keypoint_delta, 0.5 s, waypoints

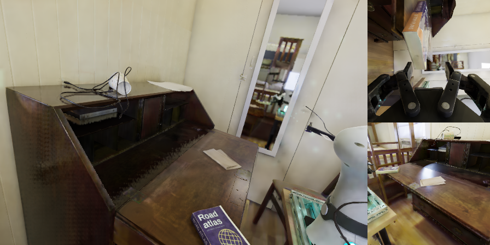R 242 410 233, -4 6 100, 9 -99 7, 64. Camera 428, 5 32 95, 99 -17 0

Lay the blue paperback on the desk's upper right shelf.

R480534498505489507491479496
